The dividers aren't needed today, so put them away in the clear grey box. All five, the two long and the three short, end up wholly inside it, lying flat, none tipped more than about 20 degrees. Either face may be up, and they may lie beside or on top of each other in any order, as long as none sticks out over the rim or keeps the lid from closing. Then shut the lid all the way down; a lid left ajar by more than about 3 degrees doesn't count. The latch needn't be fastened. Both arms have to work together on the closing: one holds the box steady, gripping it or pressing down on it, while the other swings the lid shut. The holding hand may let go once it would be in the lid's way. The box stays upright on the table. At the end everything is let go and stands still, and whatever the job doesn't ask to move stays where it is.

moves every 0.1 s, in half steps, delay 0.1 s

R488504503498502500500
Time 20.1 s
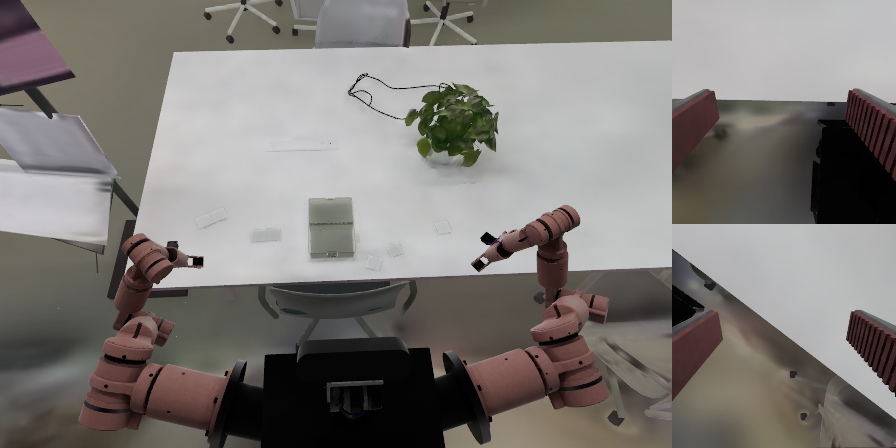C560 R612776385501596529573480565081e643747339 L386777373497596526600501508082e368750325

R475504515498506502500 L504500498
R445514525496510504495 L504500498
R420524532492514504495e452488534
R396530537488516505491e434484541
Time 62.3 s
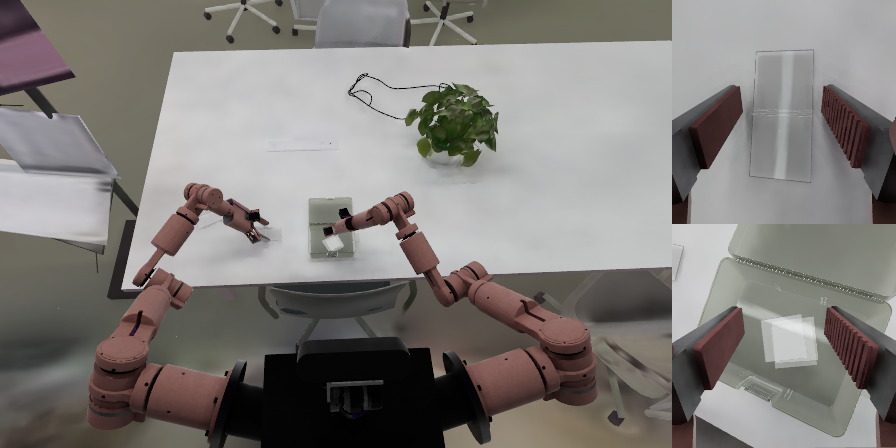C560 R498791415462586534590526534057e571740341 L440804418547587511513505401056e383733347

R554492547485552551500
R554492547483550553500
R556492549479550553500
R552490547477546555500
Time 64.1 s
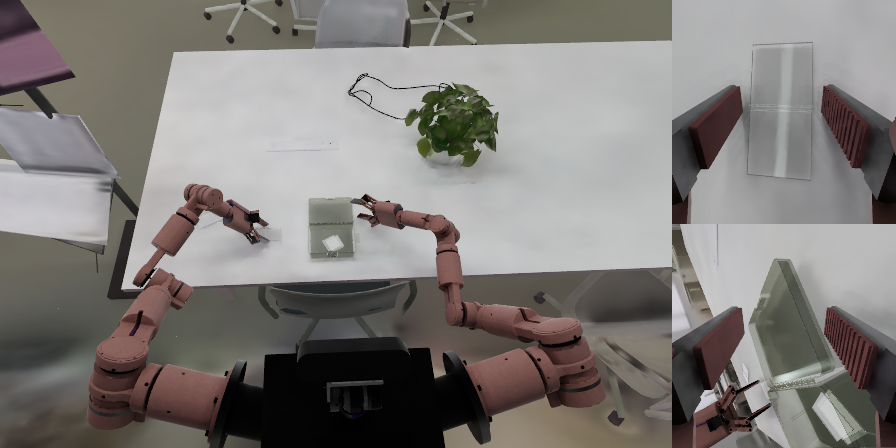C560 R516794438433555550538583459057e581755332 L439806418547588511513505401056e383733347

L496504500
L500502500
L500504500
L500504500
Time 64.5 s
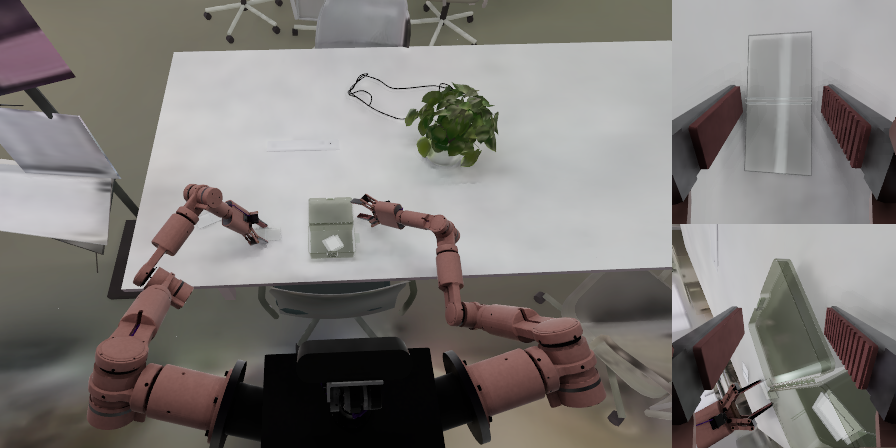C560 R516794438433555550538583459057e581755332 L438807418547588510511505401056e383732347

L500506500
L500506500
L500504500
L500504500
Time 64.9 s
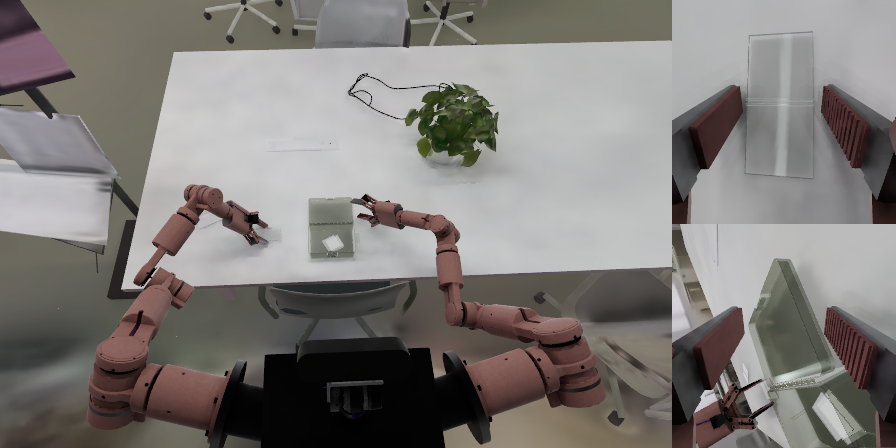C560 R516794438433555550538583459057e581755332 L439808418547588510511505401056e383733347

L500506500
L500506500
L500506500
L500500500
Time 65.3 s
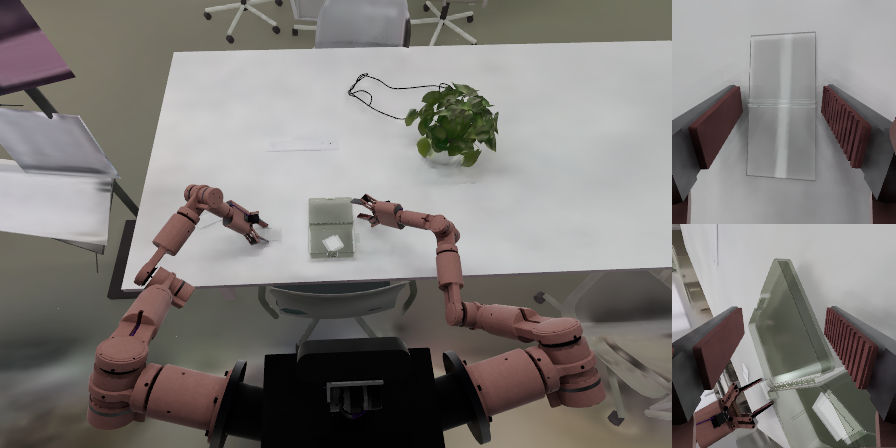C560 R516794438433555550538583459057e581755332 L439808418547588510511505401056e384732347

L500500500
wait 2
L500500500500500500494
L500498500500500500494
L500498500500500500490
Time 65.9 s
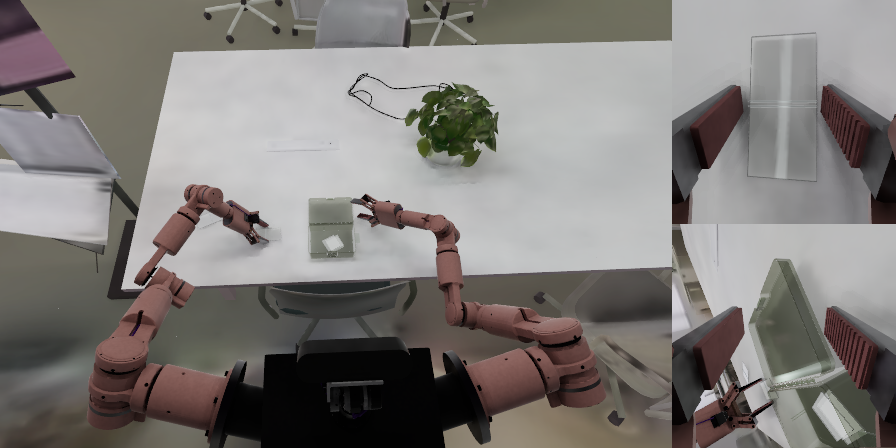C560 R516794438433555550538583459057e581755332 L439808418547588510511505401054e384732347

L500498500500500500492
L500500500500500500491
L500502500500500500494
L500502500500500500495
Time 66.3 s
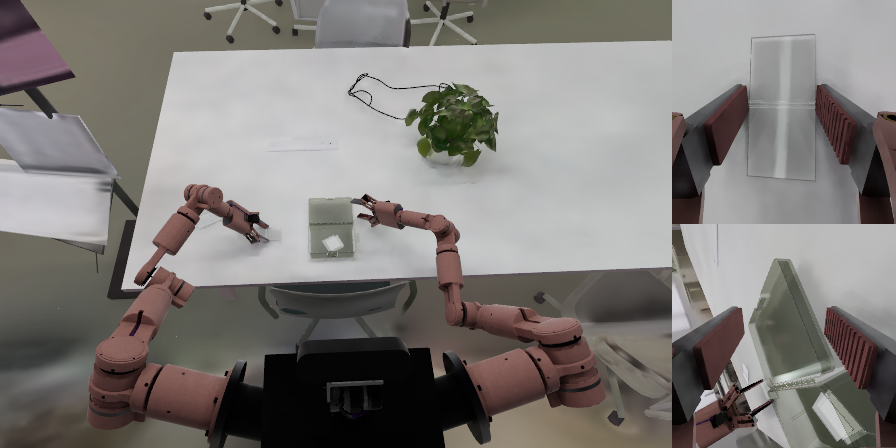C560 R516794438433555550538583459057e581755332 L439807418547588510511505401048e384732347

L500500500500500500495
L500500500500500500505
hold
L502490500
L504478500
L524468497500498498500
L544464496500496498500
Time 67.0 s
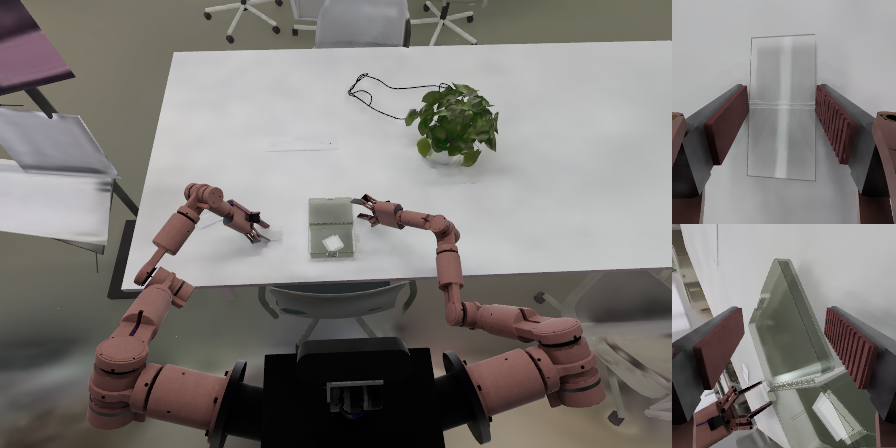C560 R516794438433555550538583459057e581755332 L441805418548587510512505401048e384732347

L575460492500494496500
L599456489498494494500
L617460486498494494500
L627464487500492492500
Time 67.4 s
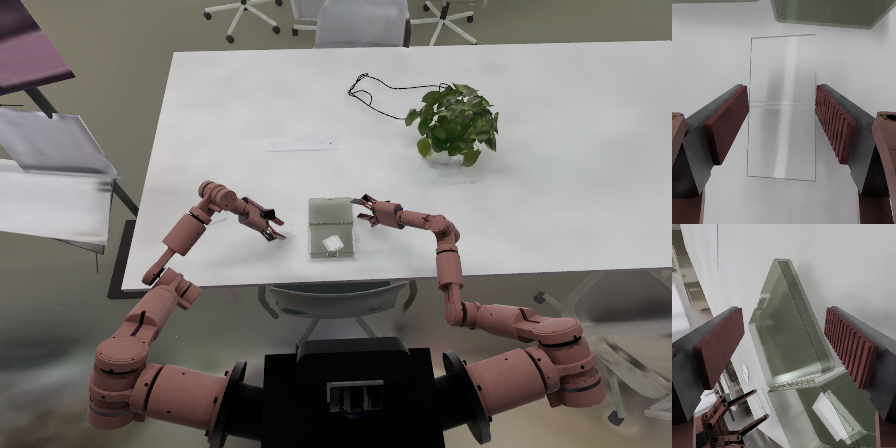C560 R516794438433555550538583459057e581755332 L457797416550586511517503401048e390733348

L629476485500492492500
L625486484498492494500
L607492486498494494500
L589496489498494496500
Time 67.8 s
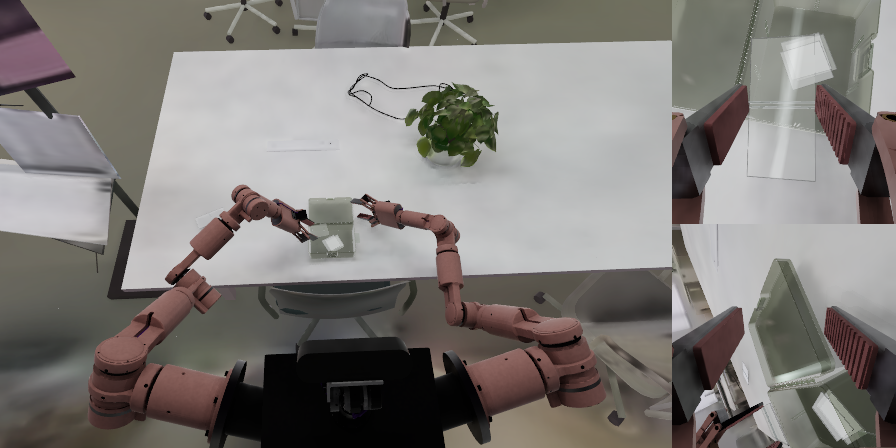C560 R516794438433555550538583459057e581755332 L484792413553583514523501403048e403734348

L558498493
L536496494500500498500
L516500497
L504502498
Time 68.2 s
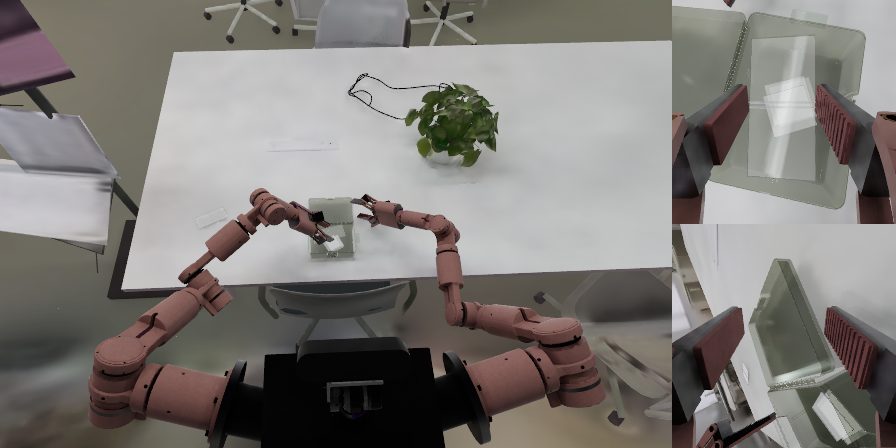C560 R516794438433555550538583459057e581755332 L494792412554583515525501403048e411733348

hold
hold
L502504498498498502500
L502510494498498504500
L504524492498498506500
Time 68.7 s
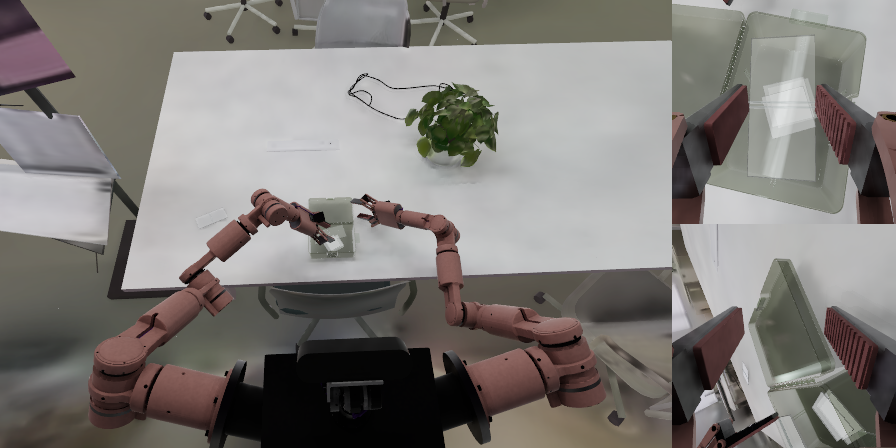C560 R516794438433555550538583459057e581755332 L495792411554583515526500404048e412733348

L505536490498498508500
L504542494
L502546498
L500536498
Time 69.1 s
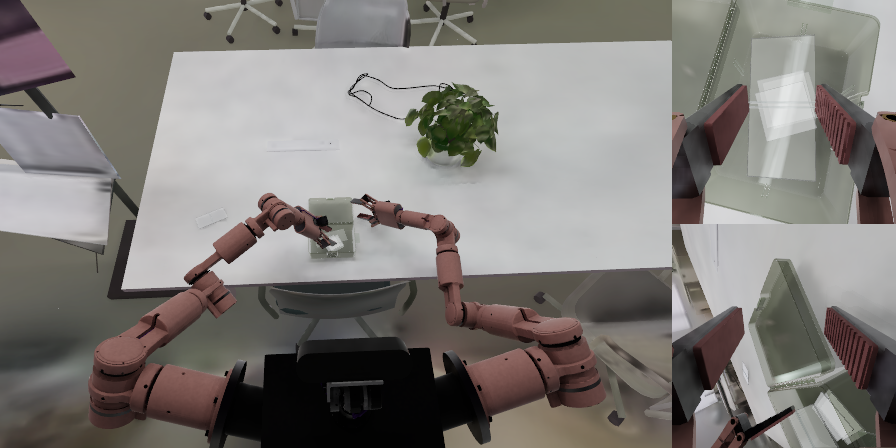C560 R516794438433555550538583459057e581755332 L496799411550585515528501404048e414733347

L498522498
L500510500500500500514
L500504500500500500509
L500500500500500500506
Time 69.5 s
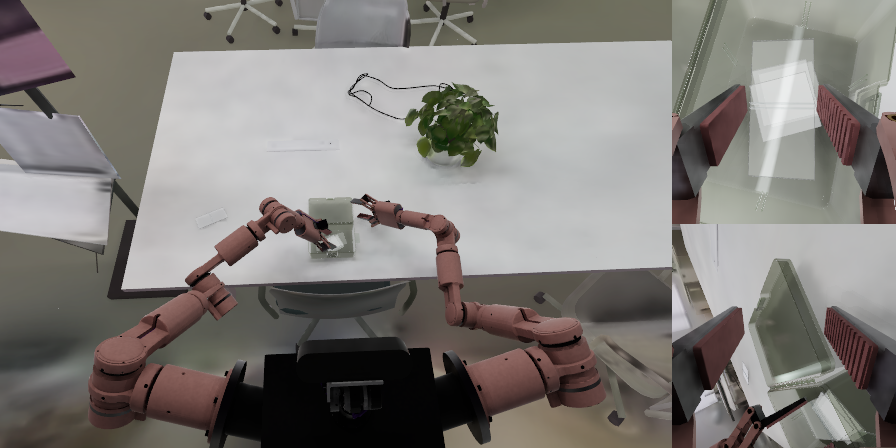C560 R516794438433555550538583459057e581755332 L496803411550585515528500404054e415735346

hold
hold
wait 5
L500486500
L500472500
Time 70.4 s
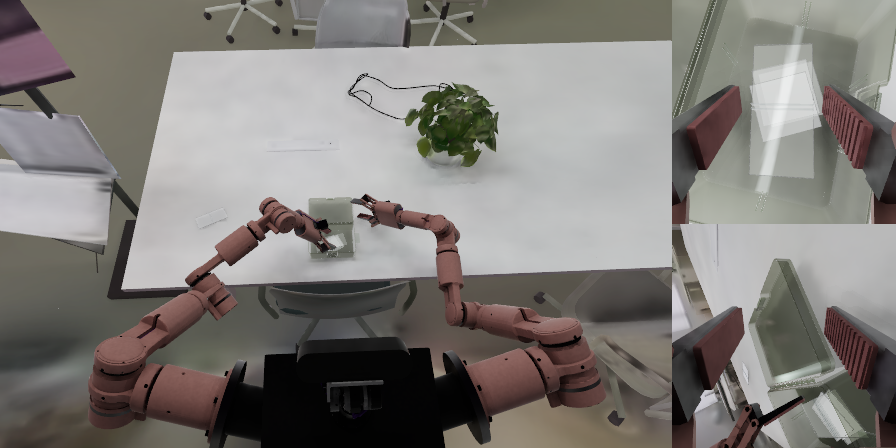C560 R516794438433555550538583459057e581755332 L496803410550585515528500404057e415734346

L492456504500496500500
L482446505498494502500
L453468514496486504500
L431488520494476506500
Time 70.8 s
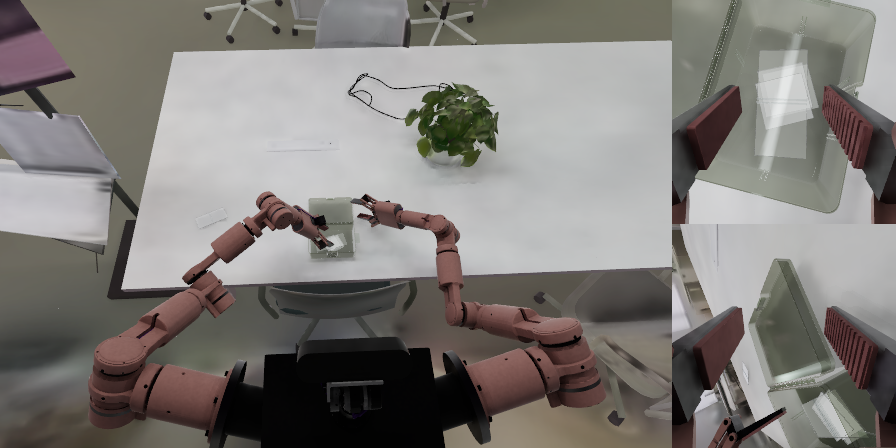C560 R516794438433555550538583459057e581755332 L493795411548586515531499405057e412733347

L405500525490468507500
L390500528489462509500
L384502530491460510506
L384502530494460508506
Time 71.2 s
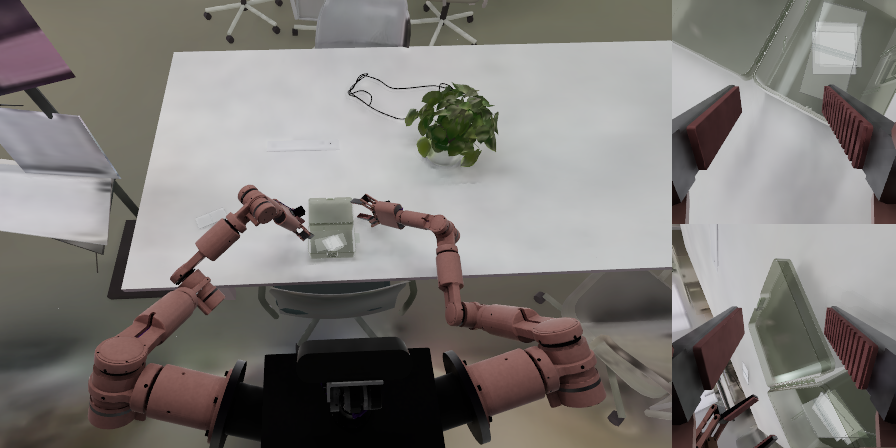C560 R516794438433555550538583459057e581755332 L472793416539590520554495416058e404734348

L384506530494460508507
L386508530494460506500
L386510530496460506505
L384512528498460506500
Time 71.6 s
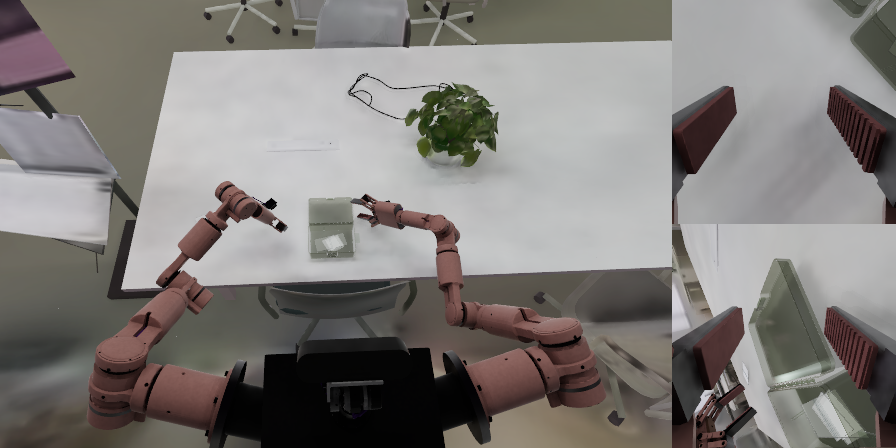C560 R516794438433555550538583459057e581755332 L448795423527593526577495437064e395736347

L384512528498458506505
L384514528500458504500
L386512528502460504505
L384514526502460504500
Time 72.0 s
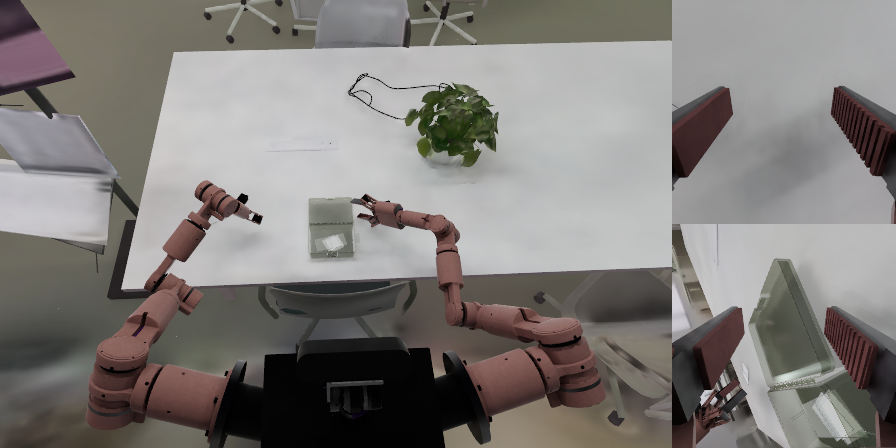C560 R516794438433555550538583459057e581755332 L423797429515594532593498463068e388737345

L384512528504458502505
L382512528504458502500
L397512525504464502500
L413510522504470500500
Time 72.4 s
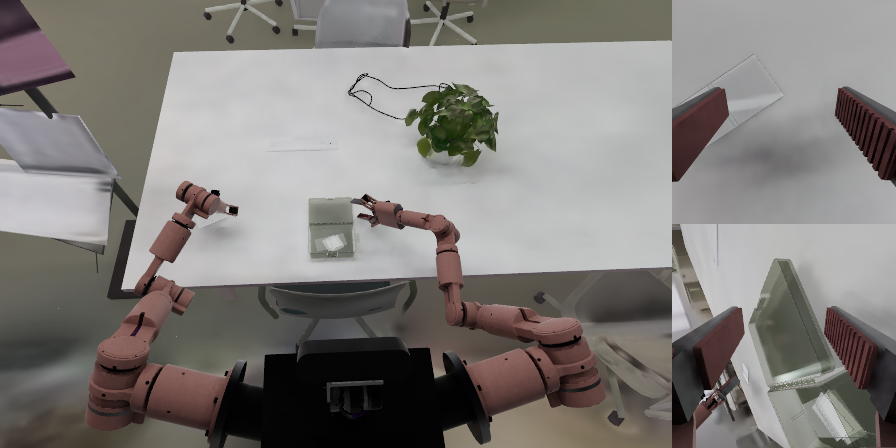C560 R516794438433555550538583459057e581755332 L399799435503593537600500493072e382738343

L441508513504480500500
L464506508502486500500
L484506503500494500500
hold
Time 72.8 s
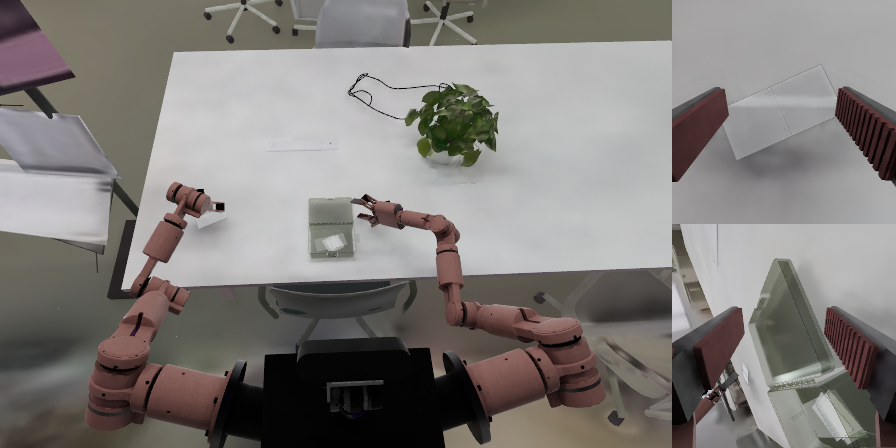C560 R516794438433555550538583459057e581755332 L387802437497592539600500507072e379738342

hold
hold
L500502498500500500460
L500506498500500500460
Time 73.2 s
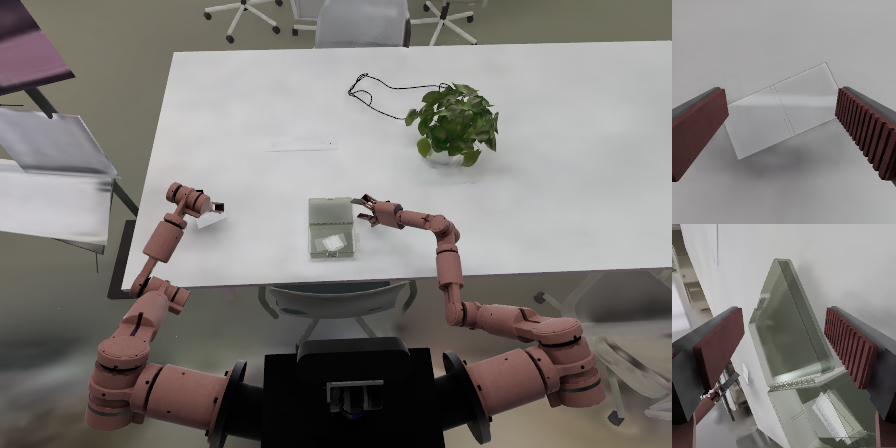C560 R516794438433555550538583459057e581755332 L387802437497592539600500508068e379738342

L500512496500500500460
L500516494500500500478
L500514496500500500493
L500510498
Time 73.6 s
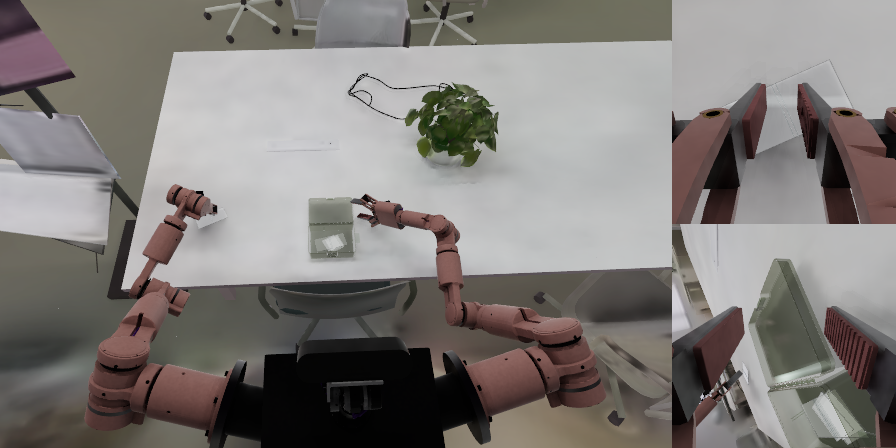C560 R516794438433555550538583459057e581755332 L387804437497592539600500507022e379739342

L500504500
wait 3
L500502500
L500504500
L500506500
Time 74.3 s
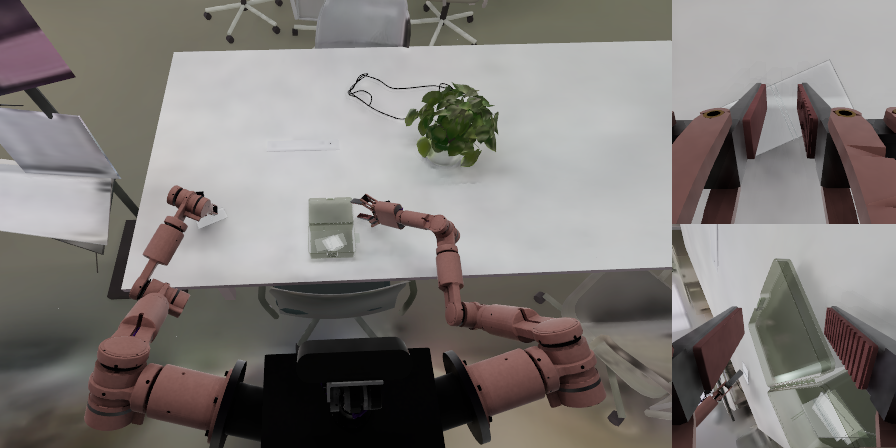C560 R516794438433555550538583459057e581755332 L387804437497592540600500507022e379739341

hold
L500504498
L500504498
L500506500
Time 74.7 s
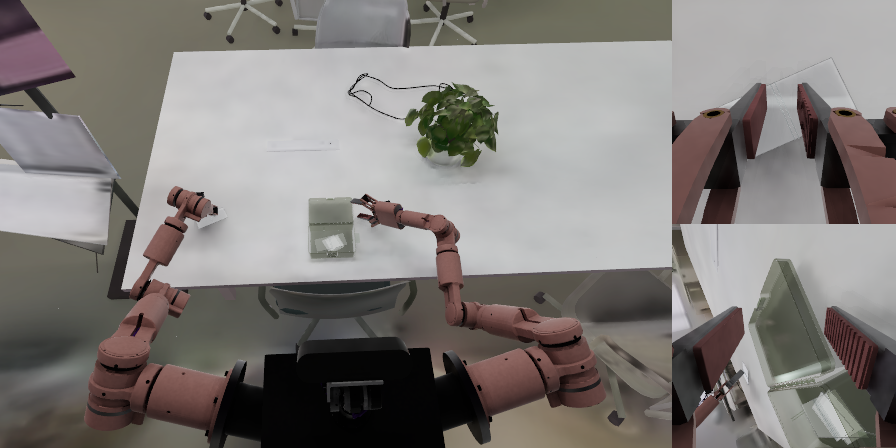C560 R516794438433555550538583459057e581755332 L387805437497592539600500507022e379739341

hold
L500504500
hold
L500504500
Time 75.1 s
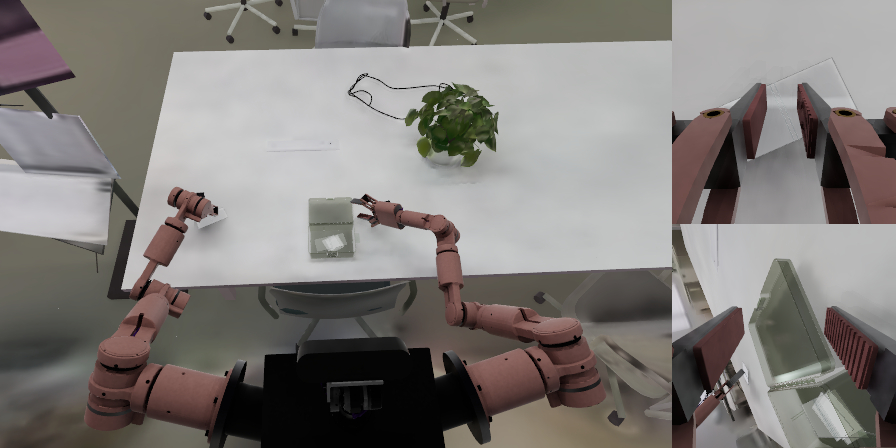C560 R516794438433555550538583459057e581755332 L387806437497592540600500507022e379740341

hold
L500504500
L500504500
L500506498
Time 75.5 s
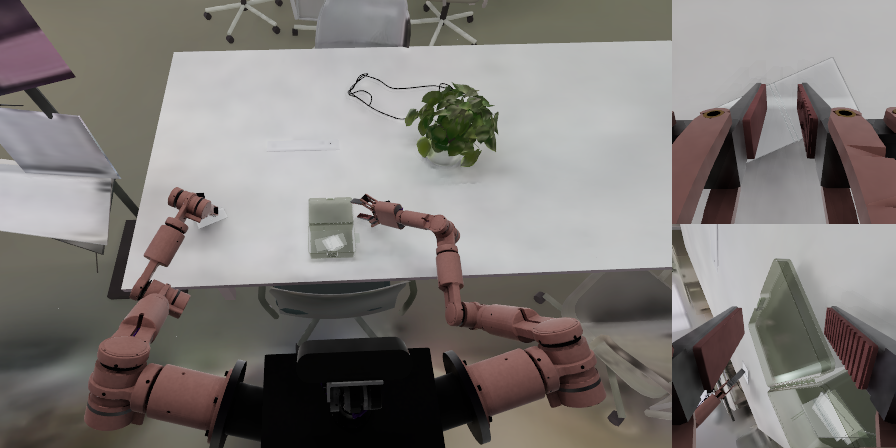C560 R516794438433555550538583459057e581755332 L387806438497592540600500508022e379740341

L500500500
L500500500
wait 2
L500502498500496500500
L500506496500494500500
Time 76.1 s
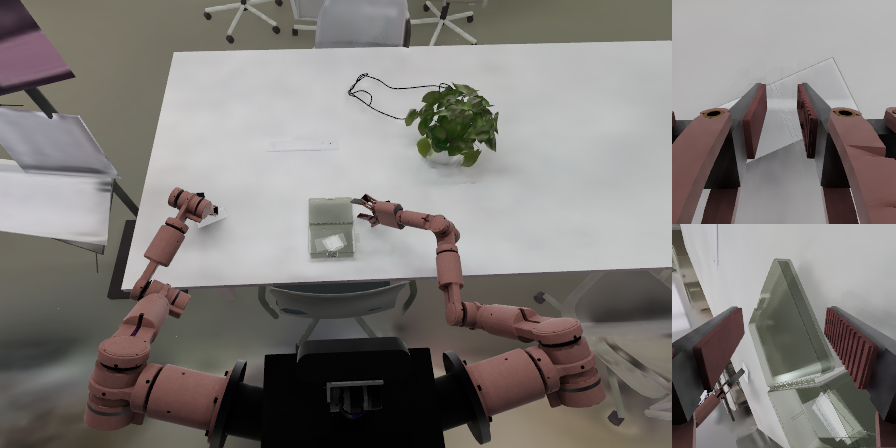C560 R516794438433555550538583459057e581755332 L386806438497591540600500508022e380740341

L500504492500488500500
L499502488498478500500
L499502484498472500500
L501502484500468500500
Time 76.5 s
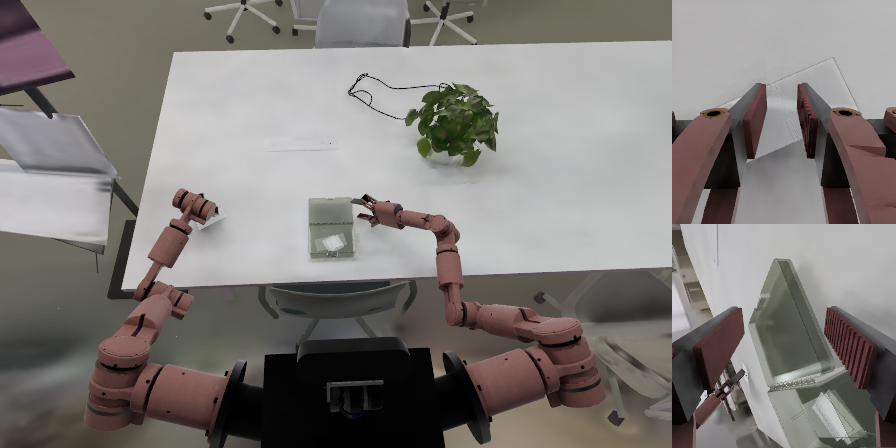C560 R516794438433555550538583459057e581755332 L386806436492591540598500520022e382741341

L503504484500472500500
L503502486500478500500
L501502490500484500500
L500502494500490500500
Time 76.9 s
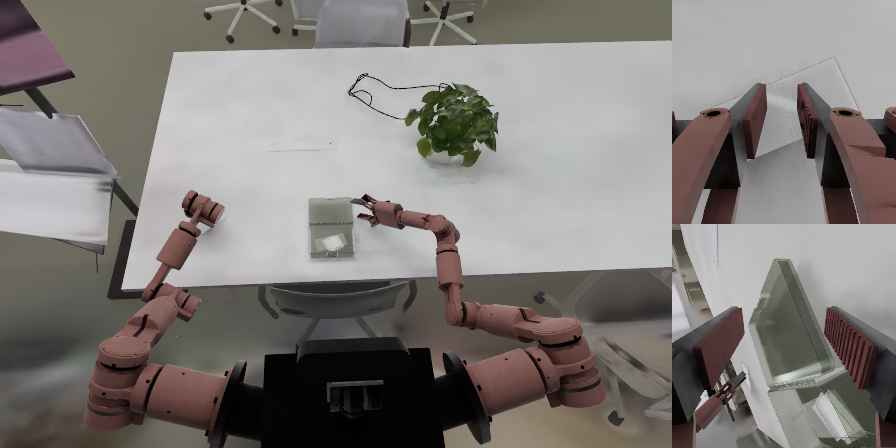C560 R516794438433555550538583459057e581755332 L386806434485591538592500538022e386743340

L500490496
L500480498
L500482500498514500500
L502488500496528498500
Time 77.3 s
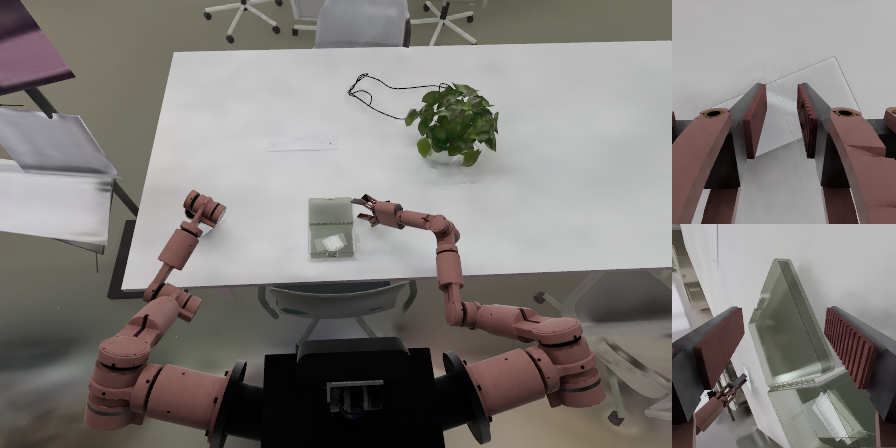C560 R516794438433555550538583459057e581755332 L386806432484592535592501539022e385743340

L500490500496544496510
L500492500496560496510
L498494500500568496515
L498494500504570496510
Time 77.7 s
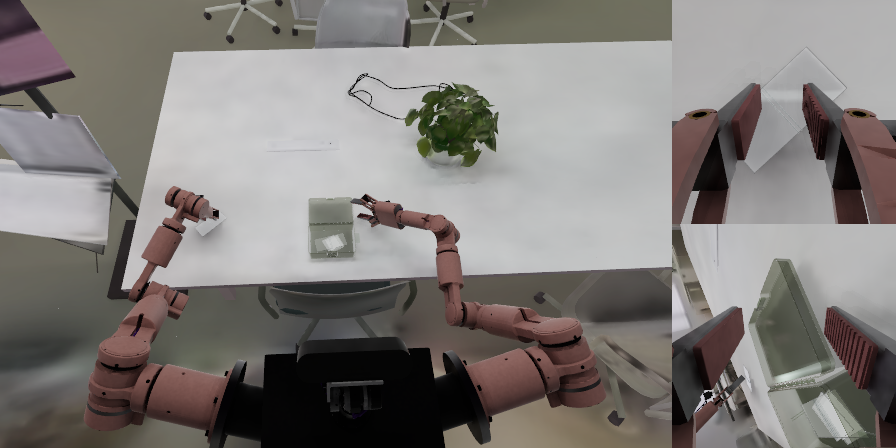C560 R516794438433555550538583459057e581755332 L388803432501593536600499499032e377740340

L496500500508570496514
L496506500510570495510
L496508498512560495512
L498506500514550495507
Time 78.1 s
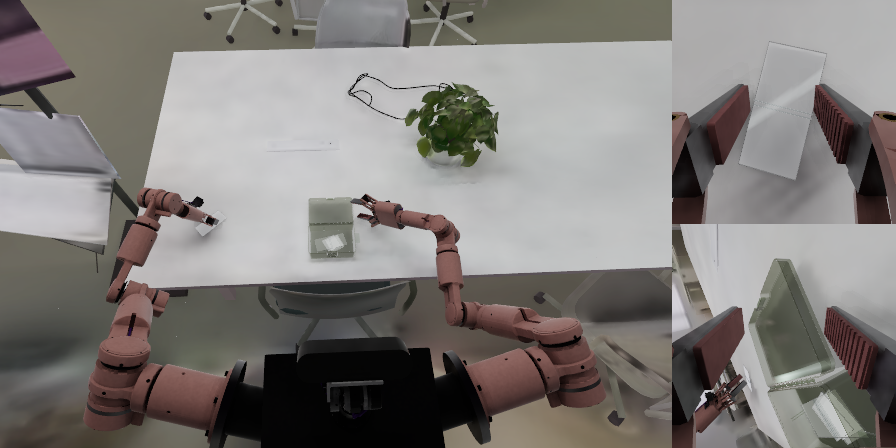C560 R516794438433555550538583459057e581755332 L388805431524591534585498447047e367735338

L498506500510532497506
L498502502506516498500
L500500502502508500500
hold
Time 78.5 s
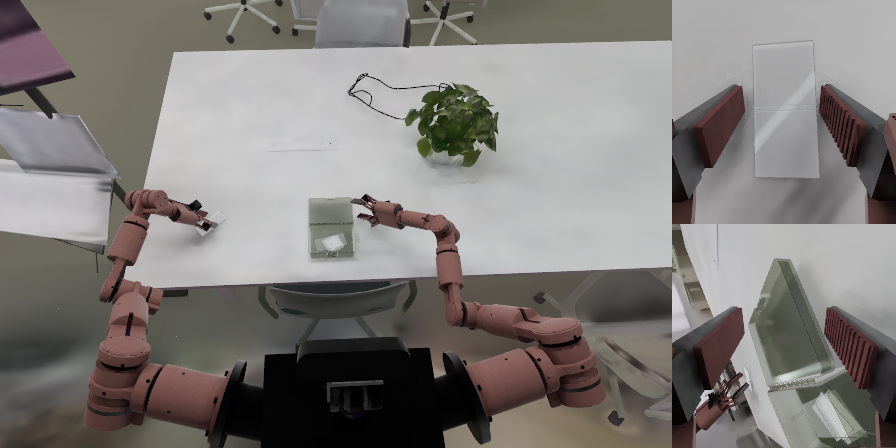C560 R516794438433555550538583459057e581755332 L388806431534588534570500429053e364733338

hold
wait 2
L500502498
L502504498500498500500
L502504498500496500500
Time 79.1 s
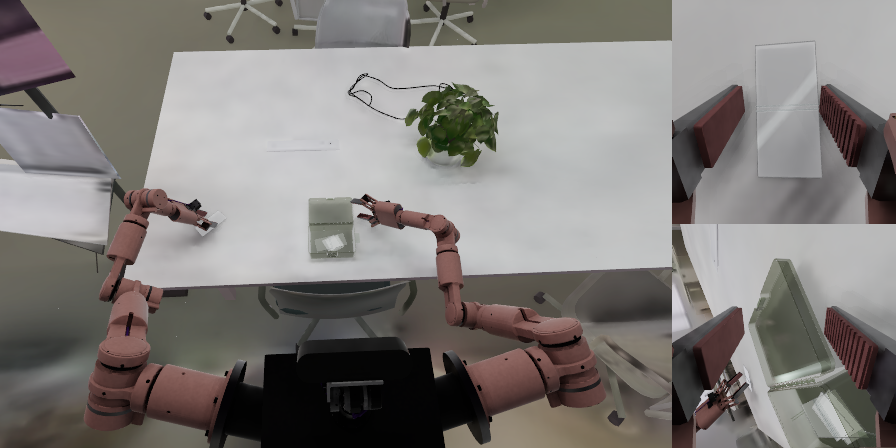C560 R516794438433555550538583459057e581755332 L388805431534588534571500429053e364733338

L502504496
L502506496500496500500
L502504498
L502504498
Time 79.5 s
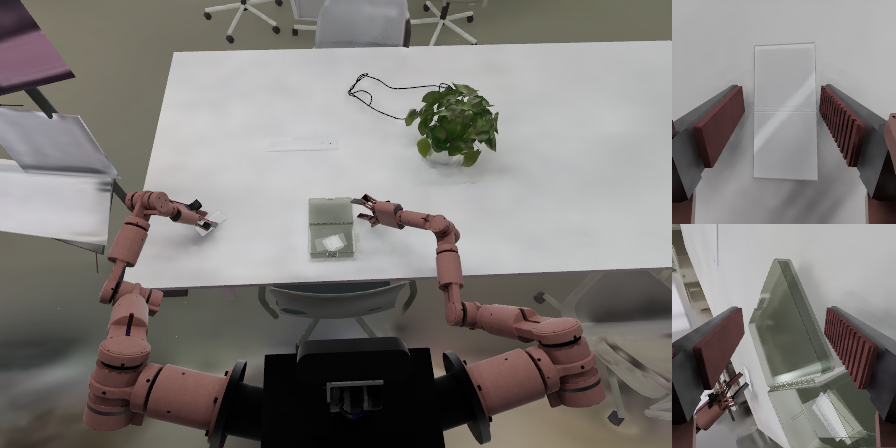C560 R516794438433555550538583459057e581755332 L389806431533588535572500431053e364734337

L500504500
L500504500
L500504500
L500506500
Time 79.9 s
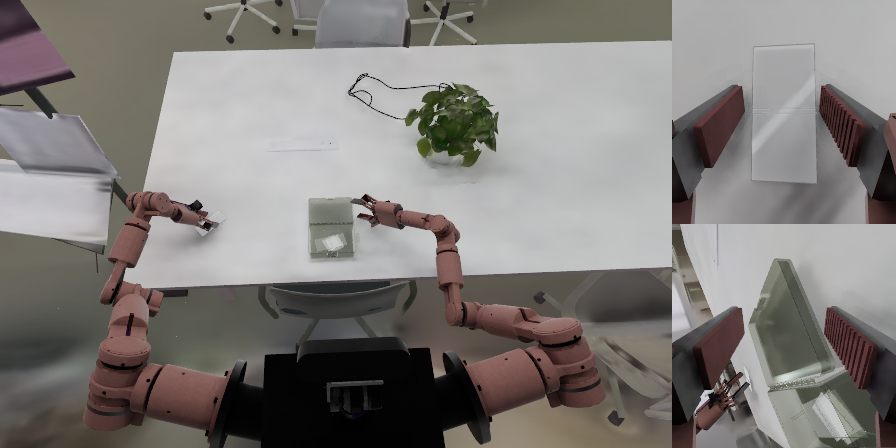C560 R516794438433555550538583459057e581755332 L389806431533588535573500431053e364735337

L500506500
L500506498
L500504498
L500504500
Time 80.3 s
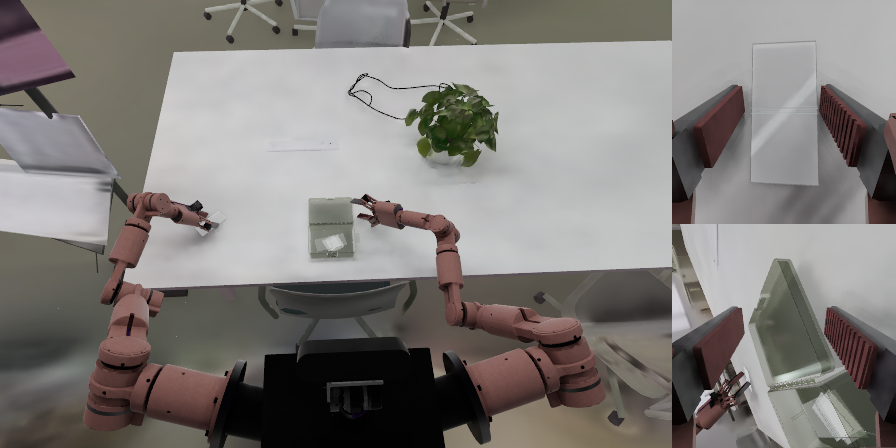C560 R516794438433555550538583459057e581755332 L389807431533588535573500431053e364735337

L500506500
L500506500
L500504500
L500500500
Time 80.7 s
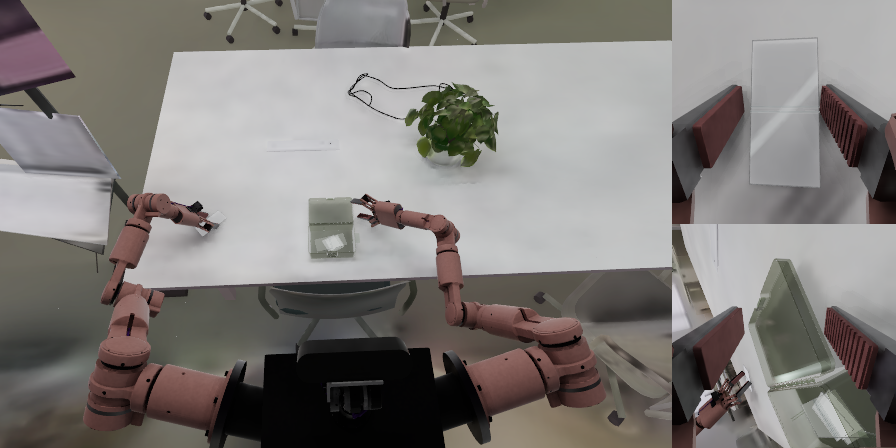C560 R516794438433555550538583459057e581755332 L389808431533588535573500432054e364735337

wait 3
L500500500500500500495
L500500500500500500495
L500498500500500500491
L500498500500500500493
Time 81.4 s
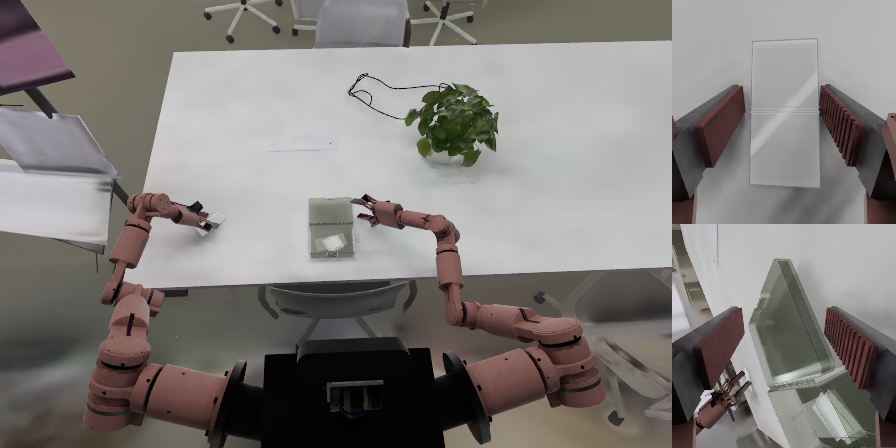C560 R516794438433555550538583459057e581755332 L389808431533588535573500431052e364735337

L500498500500500500492
L500500500500500500495
L500500500500500500495
L500500500500500500495
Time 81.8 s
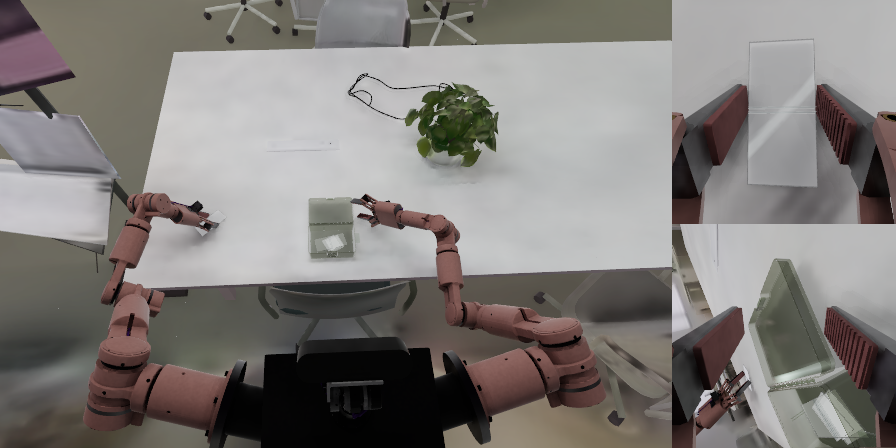C560 R516794438433555550538583459057e581755332 L389808432533587535573500431048e364735337

L500500500500500500505
hold
L502488500
L504478500
L522476495500504500500
L542478492500506500500
L573480486500510500500
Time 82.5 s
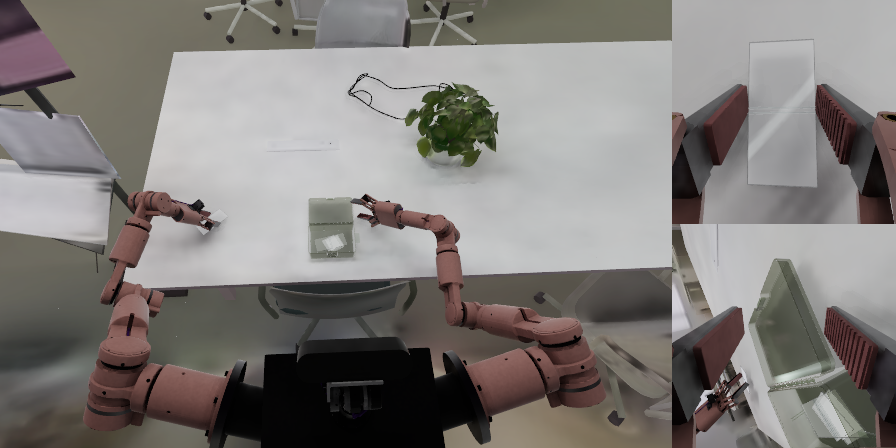C560 R516794438433555550538583459057e581755332 L392804431533588535572500430048e365735337

L597480481498514498500
L613476478498516498500
L621472478500518498500
L625474476500520498500
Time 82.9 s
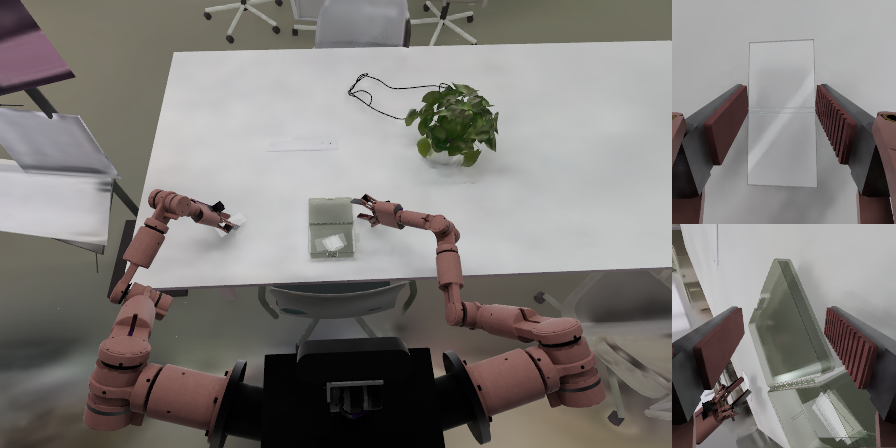C560 R516794438433555550538583459057e581755332 L413801426537588530564498423048e370738339

L625474476500518498500
L627476477500518498500
L627478477500518498500
L627482477502518498500
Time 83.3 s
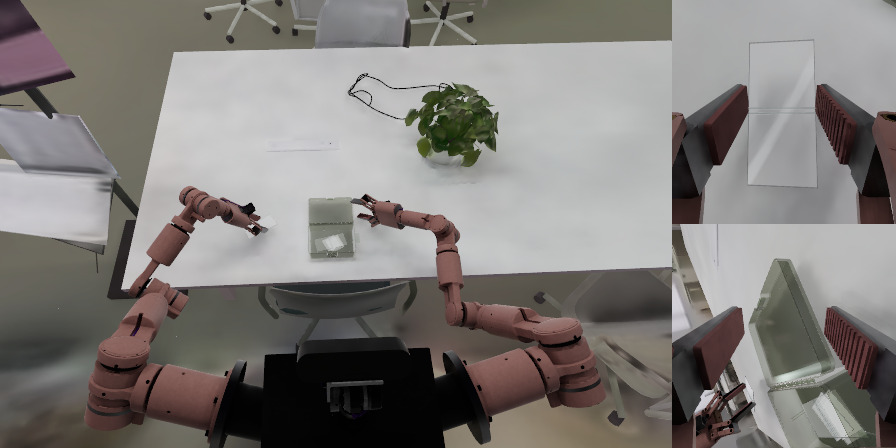C560 R516794438433555550538583459057e581755332 L440796421542587524553498415048e381738343

L627486475502518498500
L627490475502518498500
L629492475502518498500
L627494475502518498500
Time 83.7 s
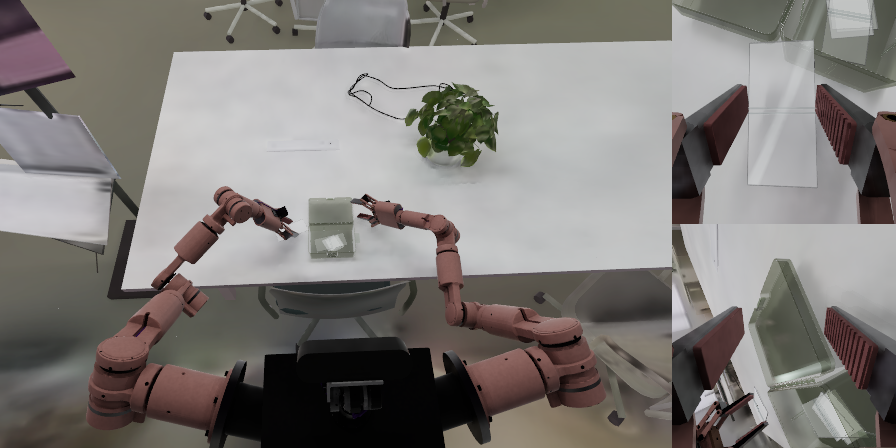C560 R516794438433555550538583459057e581755332 L467794416546587519541498409048e395737346

L625496476502518498500
L603498479502514498500
L585496482502512498500
L555498489502508498500
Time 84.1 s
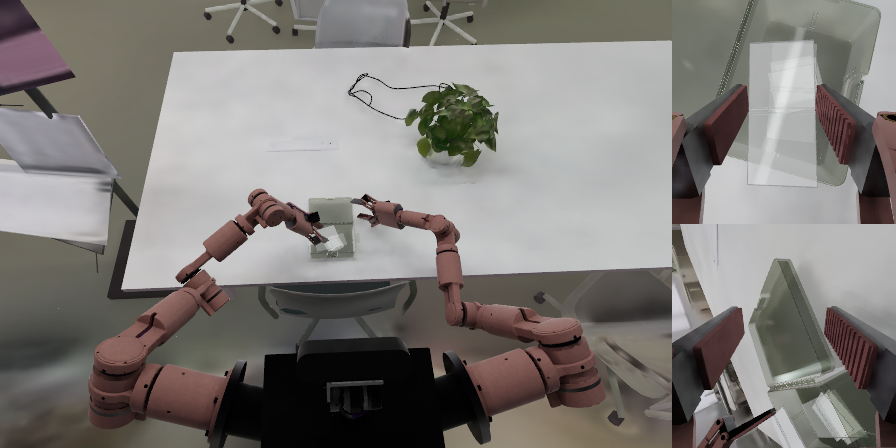C560 R516794438433555550538583459057e581755332 L491794411549586515531499405048e410733348

L534496492
L514498497
L506498498
hold
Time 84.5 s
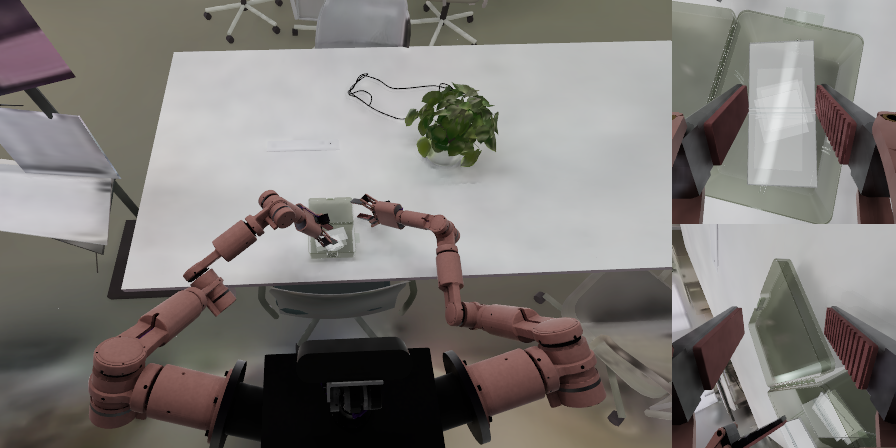C560 R516794438433555550538583459057e581755332 L497793410550585515528500404048e414732348

hold
L500508500500502498500
L500514500502502496500
L500532500
L500546500
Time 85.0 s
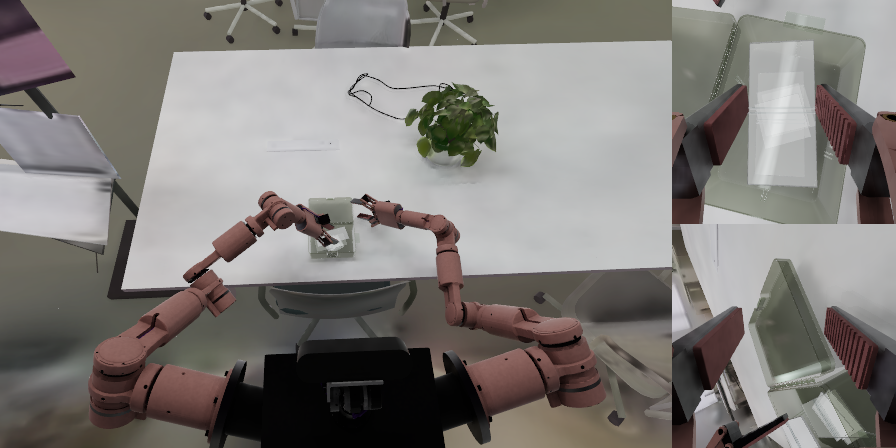C560 R516794438433555550538583459057e581755332 L498795411552584516527501404048e414733348

L498538498
L498524498
L500512500500500500514
L500504500500500500509
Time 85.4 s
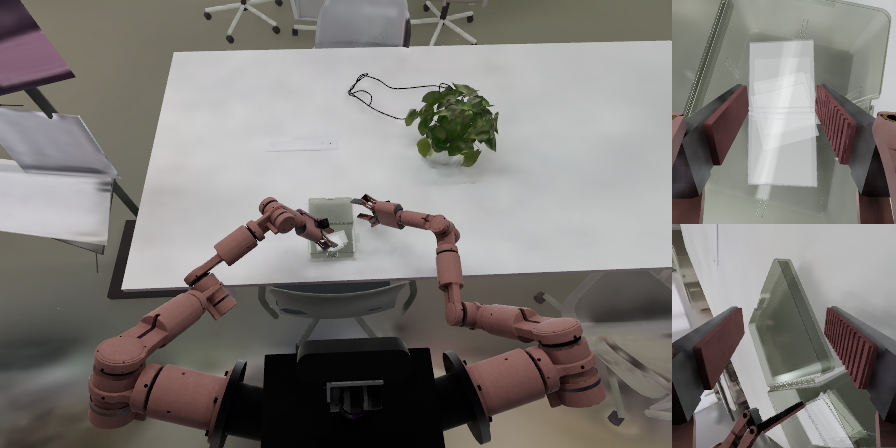C560 R516794438433555550538583459057e581755332 L498801411552584516528501404049e414735346

L500500500500500500506
hold
hold
hold
